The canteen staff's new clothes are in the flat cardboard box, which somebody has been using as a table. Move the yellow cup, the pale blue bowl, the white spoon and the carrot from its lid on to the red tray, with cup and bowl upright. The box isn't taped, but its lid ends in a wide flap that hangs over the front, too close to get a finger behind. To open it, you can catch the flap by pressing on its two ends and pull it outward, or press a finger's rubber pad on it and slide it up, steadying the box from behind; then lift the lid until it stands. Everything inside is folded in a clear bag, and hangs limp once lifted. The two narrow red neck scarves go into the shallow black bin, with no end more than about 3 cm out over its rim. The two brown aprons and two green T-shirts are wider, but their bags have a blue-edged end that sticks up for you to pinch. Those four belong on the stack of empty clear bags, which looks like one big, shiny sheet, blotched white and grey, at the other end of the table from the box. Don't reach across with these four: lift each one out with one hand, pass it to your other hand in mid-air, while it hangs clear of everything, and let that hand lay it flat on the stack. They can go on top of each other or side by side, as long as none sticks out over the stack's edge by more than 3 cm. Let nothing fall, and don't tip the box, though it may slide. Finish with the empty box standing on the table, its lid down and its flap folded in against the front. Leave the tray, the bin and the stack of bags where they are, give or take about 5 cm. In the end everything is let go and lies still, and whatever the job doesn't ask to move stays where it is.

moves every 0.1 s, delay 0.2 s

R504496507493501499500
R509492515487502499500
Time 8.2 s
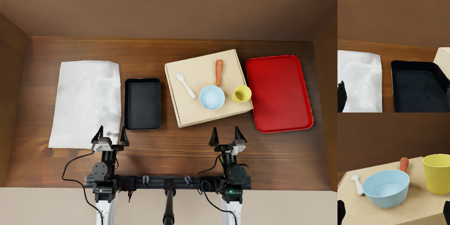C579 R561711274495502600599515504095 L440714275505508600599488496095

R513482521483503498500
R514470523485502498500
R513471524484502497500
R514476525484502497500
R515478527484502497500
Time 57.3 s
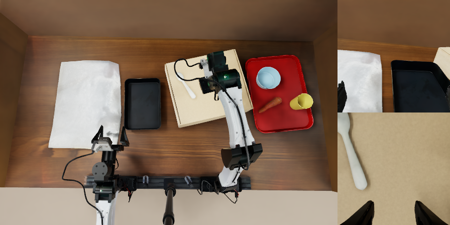C579 R543711321497597525595495531040 L440714275505508600599488496095

R468514506495486501500
R472516503495488501500
R476516503495489502500
R479515503495490501500
R479515503495490501500
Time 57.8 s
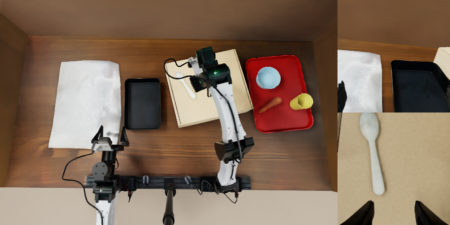C579 R534710323494597523591496542040 L440714275505508600599488496095

R478517502495491501500
R479518501494491501500
R481517501494492501500
R481517502495492501500
R481517502495492501500
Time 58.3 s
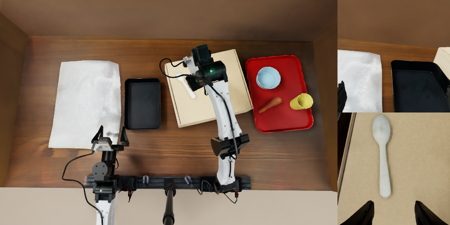C579 R530709324492598521587497549040 L440714275505508600599488496095

R484518501495493501500
R487519501495495501500
R489519501495496501500
R490519501495496501500
R490519500495496501500
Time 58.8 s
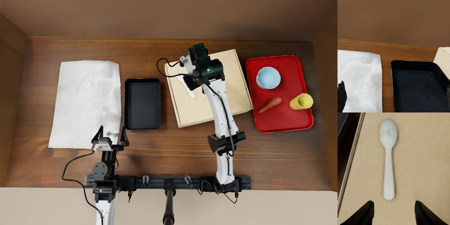C579 R527709325491598520585497552040 L440714275505508600599488496095

R490520499495496501500
R491517499496496501500
R494512499497497500500
R497509499
R500506500
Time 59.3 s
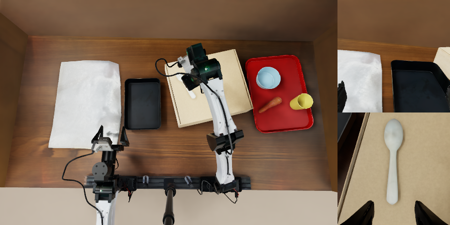C579 R525712325490598518584499554040 L440714275505508600599488496095

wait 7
R501498500
R501498500
R501498500
R501498500
hold
hold
hold
hold
R499511503500502500500
R497524505
R497532505500503500500
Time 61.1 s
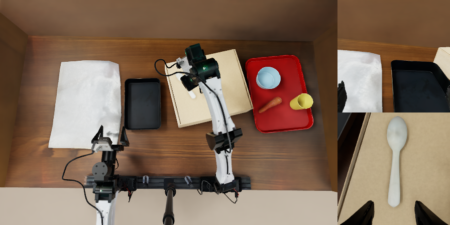C579 R524715325490598515583500556040 L440714275505508600599488496095

R497527503501504500500
R498507501503504501500
R497501502504503502500
R496500504505503502500
R496503503504502502500
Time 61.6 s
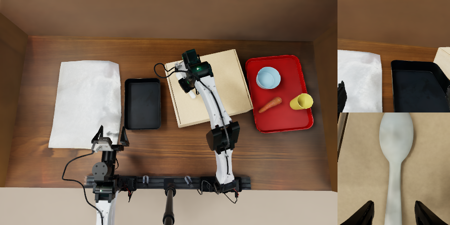C579 R523732327491599512584501554040 L440714275505508600599488496095

R497501501502502501500
R497499501502502501500
R496499503503502501500
R496502502502502501500
R497503501
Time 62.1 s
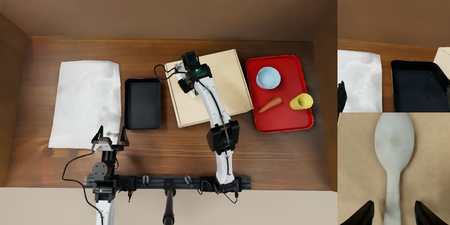C579 R523736328490599514584501554040 L440714275505508600599488496095

R496503501
R496504501
R496505501
R497506500
R497506499
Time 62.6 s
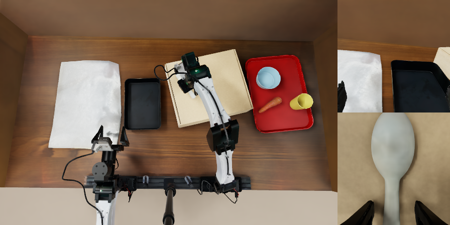C579 R523738329490598515584500554040 L440714275505508600599488496095

R498506498
R498506498
R498506498
R497506498
R497506498
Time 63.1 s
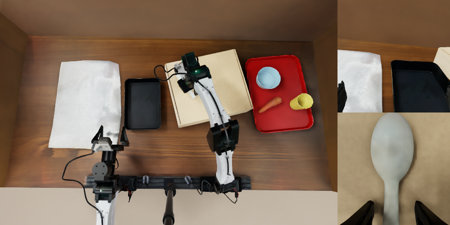C579 R523738329490598516584500554040 L440714275505508600599488496095

R497506498
R498506498
R498502498499501500460
R498499498499501500460
R498499498499501500485
R499499499499501500487
R499499499499501500487
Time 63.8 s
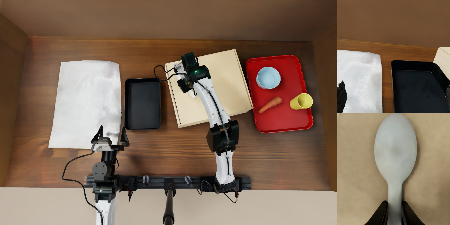C579 R522738329489598516584500554014 L440714275505508600599488496095

R499499500500501500487
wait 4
R498499500
R498499500
hold
hold
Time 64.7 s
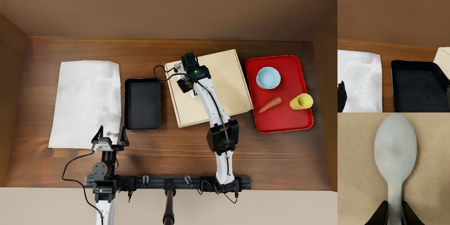C579 R522738329490598517585500553014 L440714275505508600599488496095

hold
R505486499
R510473497
R519466498502503501490
R526462500505506502490
R537467498505511502490
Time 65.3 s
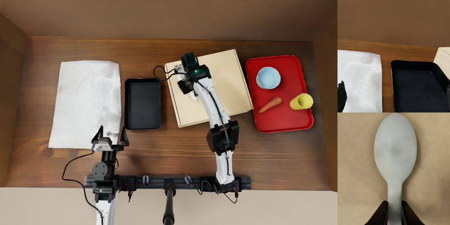C579 R523736326492599512585501552014 L440714275505508600599488496095

R546470495505516501490
R549481491504519501490
R548489490503520500490
R547493489503521500490
R548492489503521500490
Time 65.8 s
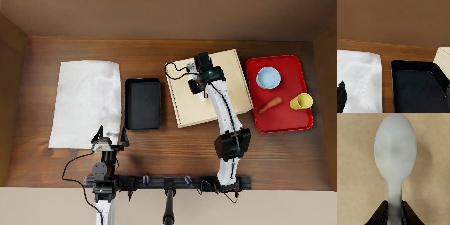C579 R535729323492599515592501539014 L440714275505508600599488496095

R549491489503521499490
R550491489504521499490
R550491489504521499490
R549492488503522499490
R549492488503522499490
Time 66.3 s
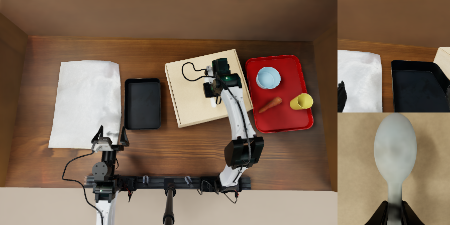C579 R552729318496599516599501515014 L440714275505508600599488496095

R548493488503521499490
R549493487503521498490
R549493487504521498490
R548494486504521498490
R548494486503521498490
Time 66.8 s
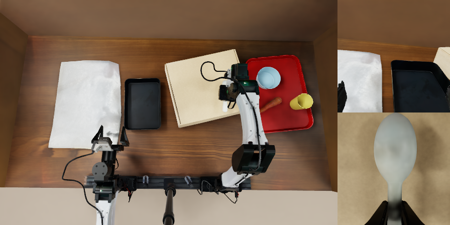C579 R569729312501599516599501488014 L440714275505508600599488496095

R548494485503521498490
R548495485503521498490
R548495485503521498490
R548494485503521498490
R548494484502521497490
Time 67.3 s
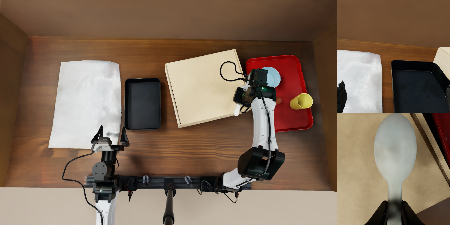C579 R586729307505599515593501462014 L440714275505508600599488496095

R548494484502520497490
R548495484502520497490
R548495484502521497490
R548495484502521497490
R548496486502521497490
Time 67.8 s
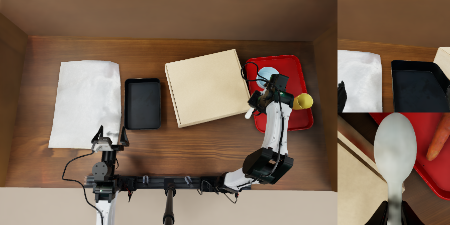C579 R603729301510599513580500440014 L440714275505508600599488496095

R549499487502521497490
R549503488501521498490
R547513487500522498490
R546518488499522498490
R543522489500522498490
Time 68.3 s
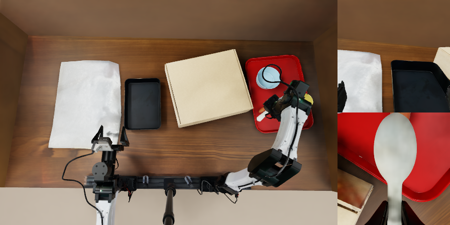C579 R618728296514598512563501423014 L440714275505508600599488496095

R542525489500522498490
R538527489500520498490
R533530489499518498490
R527532489499515498490
R521533489498512499490
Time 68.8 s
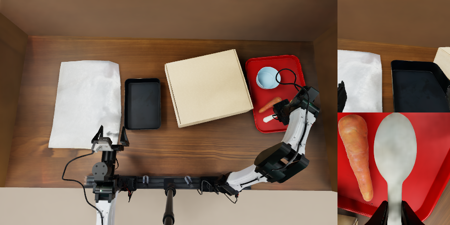C579 R633738292516598508539500408014 L440714275505508600599488496095

R513527487497508500490
R509527487497506500490
R507526488497504499490
R507526488497504500490
R506523487496503500490
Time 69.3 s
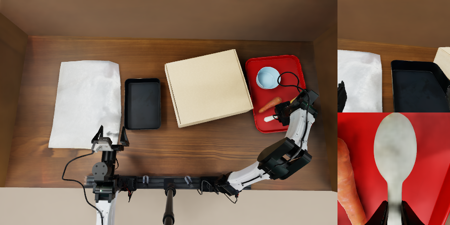C579 R638745292518598507530501405014 L440714275505508600599488496095

R506520488497503500490
R506518488497503500490
R506519488497503500490
R506520488497503500490
R505521487497502500490
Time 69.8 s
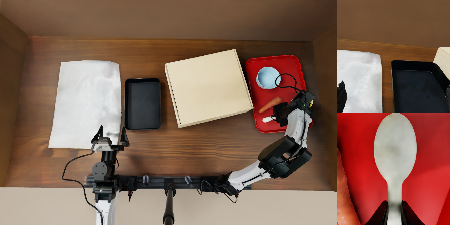C579 R638750292519598507529501404014 L440714275505508600599488496095

R505520487497502500490
R505517487497502500490
R505514488497502500490
R506511488497502500490
R506511488497502500490
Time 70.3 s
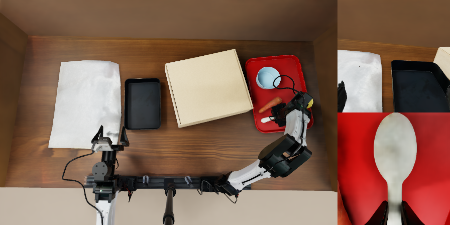C579 R638754291519598507529501404014 L440714275505508600599488496095

R506511489497502500490
R506511489497502500490
R504509490497502500490
R502505494
R501501498
hold
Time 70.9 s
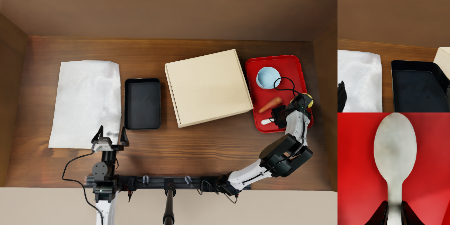C579 R639756289518598504527499404014 L440714275505508600599488496095

hold
hold
R500500500500500500516
R500500500500500500517
R500500500500500500513
hold
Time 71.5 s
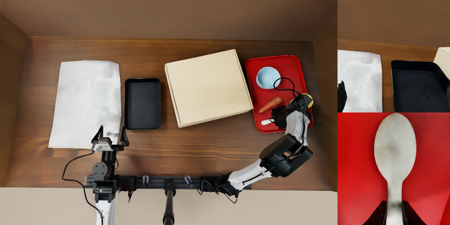C579 R639756288519598504527499404022 L440714275505508600599488496095

hold
hold
R498487499
R496473499
R491461500503500500500
R490448508507500498500
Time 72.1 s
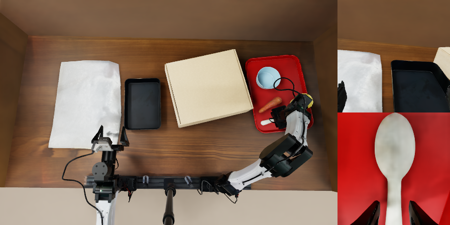C579 R638757287517599502527497404029 L440714275505508600599488496095

R484442514513500498500
R476444517517500500500
R465452517518499503500
R456462513516498506500
R454467512516499507500
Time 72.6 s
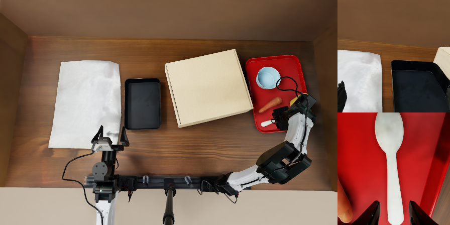C579 R634746286516599504525500403029 L440714275505508600599488496095

R455467512517499508500
R455467513517499508500
R454469512518499508500
R451473511518499508540
R449476509517499509540
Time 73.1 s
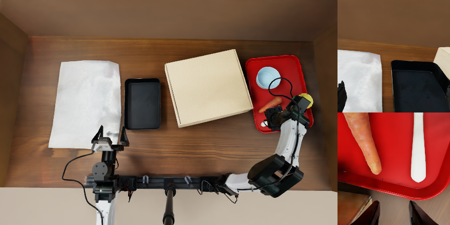C579 R620737288509598519525517405029 L440714275505508600599488496095

R448480507517499509540
R449484506517499509526
R449488503516499510514
R449491502515499510500
R449493501515499510500
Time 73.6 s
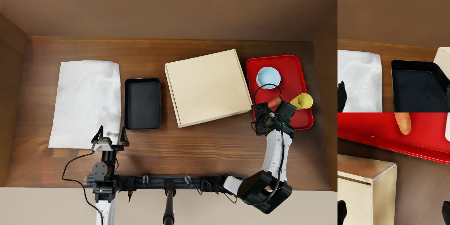C579 R601733290502592539524538411093 L440714275505508600599488496095

R449494500514499510500
R450495499514499511500
R450496499514499511500
R450497498513499511500
R451498498512499511500
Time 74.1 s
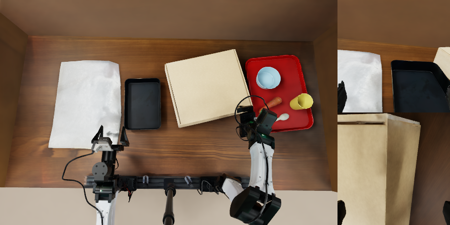C579 R584735290495583555522555419094 L440714275505508600599488496095

R466495498509500509500
R470497498507500508500
R471498501507500506500
R470500500506499505500
R480498499504500504500
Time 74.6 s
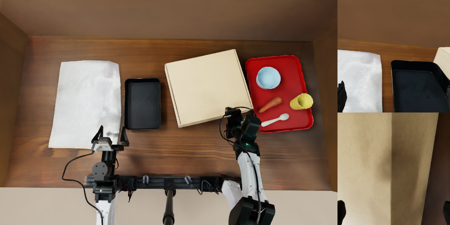C579 R570738290488575565517566427094 L440714275505508600599488496095

R486498500503501503500
R488498502503500502500
R487499502503500501500
R488501501
R489503501
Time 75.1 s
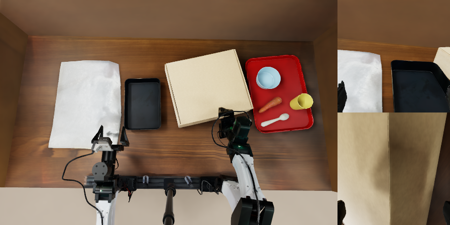C579 R563740291485572568515569430094 L440714275505508600599488496095

R490504501
R489504501
R490503500
R492501500
R494499500
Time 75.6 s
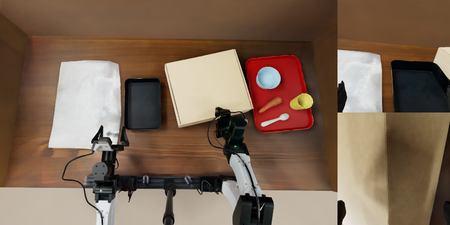C579 R560742292485571569515570430094 L440714275505508600599488496095

R495497500
R495497500
R495497500
R495497500
R496497500
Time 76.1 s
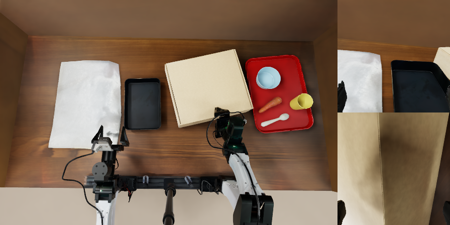C579 R559743291486572568515570430094 L440714275505508600599488496095

R497497501
R498496501
R499496501
R500497501
R500497501
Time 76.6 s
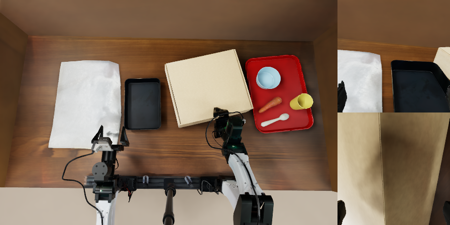C579 R558743291485572568515570430094 L440714275505508600599488496095

R500498501
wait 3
R499500506
R497501511
R496503516
R496503519
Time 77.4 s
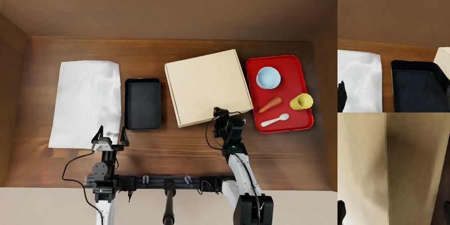C579 R558742292485571569515570431094 L440714275505508600599488496095

R497496521
R497492521500500500500
R498486518499500499500
R499483513497501499500
R500478512498501499500
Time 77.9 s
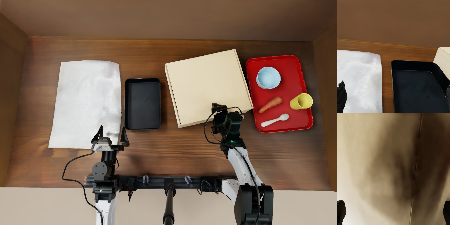C579 R556743297483572568516570430094 L440714275505508600599488496095

R500474513499501498500
R500471513500501498500
R500468513501501498500
R500466514502501499500
R500464516502501499500
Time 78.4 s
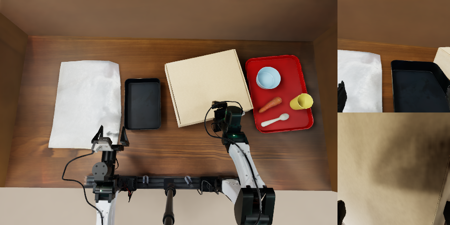C579 R556738298484577562516564425094 L440714275505508600599488496095

R499463517502501499500
R499462518503500498500
R498462519503500498500
R498462521503500499500
R498463522503500499500
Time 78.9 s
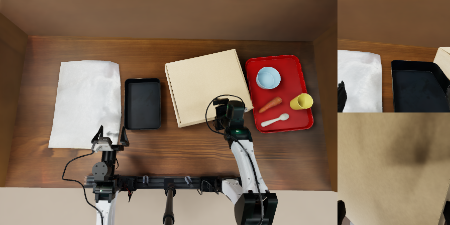C579 R556730298485582556517558420094 L440714275505508600599488496095

R497466522
R497468521502500499500
R497468521501500499500
R496469522501500499500
R496469523501500499500
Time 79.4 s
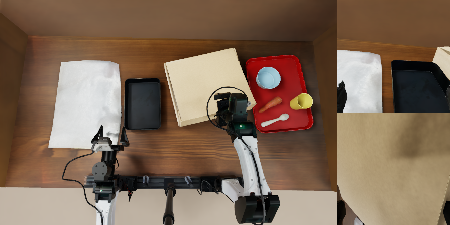C579 R556719301487584553518555418094 L440714275505508600599488496095

R496470522
R496471522501500499500
R496473522501500499500
R495474523500500499500
R496481519
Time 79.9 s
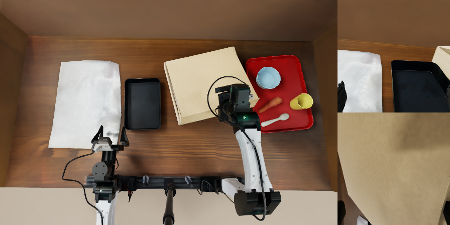C579 R555710305487586549519551416094 L440714275505508600599488496095

R497488516
R498493512
R498495511
R498495511
R498495511
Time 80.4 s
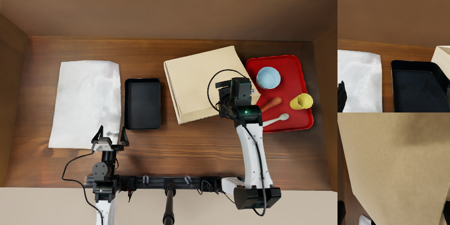C579 R555706308488587548519550415094 L440714275505508600599488496095

R499497509
R499499506
R499499505
R499500504
R499500502
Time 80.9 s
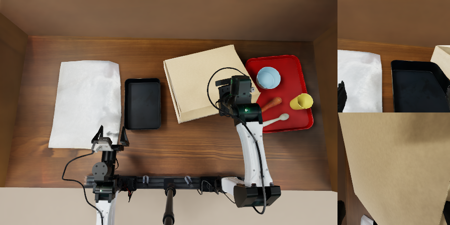C579 R554705310488586549519551416094 L440714275505508600599488496095

hold
hold
R503493490503500501500
R506486478506500502500
R509487465509500503500
R511490453509500503500
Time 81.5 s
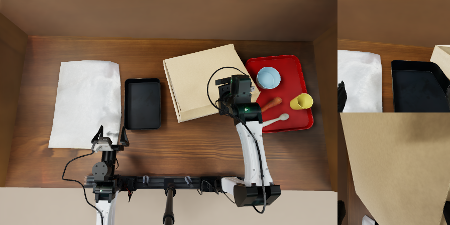C579 R554704311488586550519551416094 L440714275505508600599488496095

R513505450508500503500
R513518453506499502500
R511532456504498502500
R510537460504498502500
R508543466505498502460
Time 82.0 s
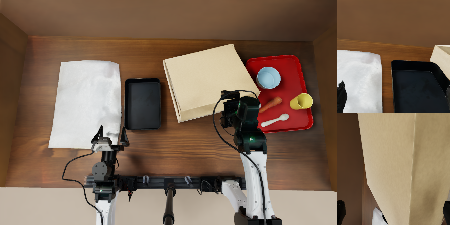C579 R557699299486575565516567427094 L440714275505508600599488496095

R506546472505497502460
R504550476504497502460
R503552478503497502460
R502552479503498502460
R502552480503498502476
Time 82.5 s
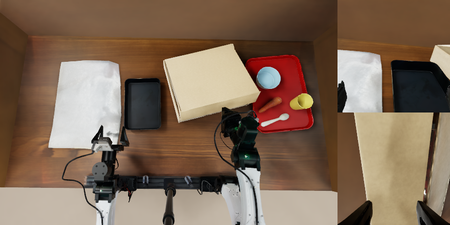C579 R560714290484563576513578439034 L440714275505508600599488496095

R502553480504498502494
R502551481503498502500
R501542481
R499537487500498502500
R499533492502498502500
